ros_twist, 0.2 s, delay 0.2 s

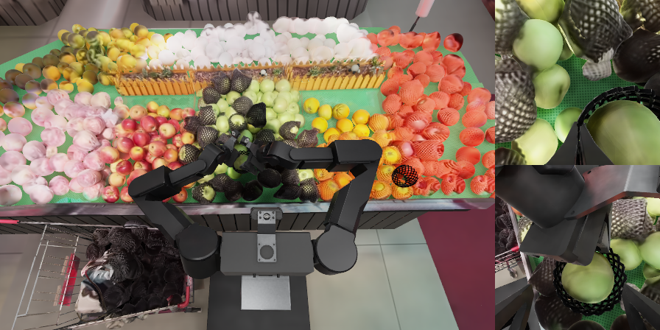R 366 62 194, 25 64 -73, 93 -37 -1, 79. L 421 109 135, 44 -41 -80, -65 -76 3, 1. Camera -136 45 1121, 46 1 -89, 0 -100 -1

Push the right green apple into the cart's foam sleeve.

right_twist: {linear: {x: 0.017, y: -0.210, z: 0.043}, angular: {x: 0.04, y: -0.05, z: -0.35}}
right_gripper: {position: 0.072}
left_twist: {linear: {x: 0.005, y: -0.022, z: -0.054}, angular: {x: 0.08, y: 0.09, z: 0.01}}
left_gripper: {position: 0.000}
